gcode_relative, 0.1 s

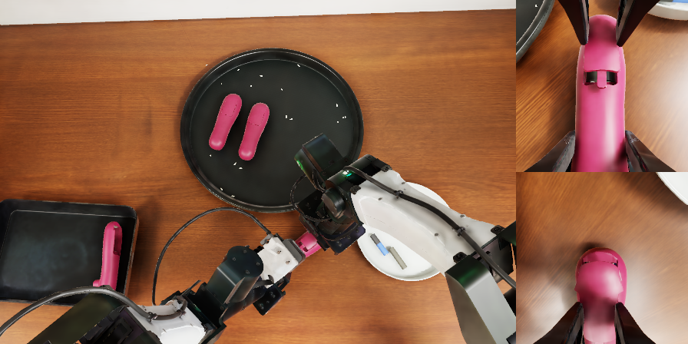R 260 -41 52, -4 19 -98, -79 -61 -9, 21. L 214 20 30, 49 -59 -65, -78 -63 -2, 30. Camera 29 37 925, 37 3 -93, 0 -100 -3

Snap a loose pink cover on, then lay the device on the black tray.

T1 G91 G1 X0.0 Y0.0 Z0.0 A0.0 B0.0 C0.0 S8.4
T2 G91 G1 X0.0 Y0.0 Z0.0 A0.0 B0.0 C0.0 S18.4
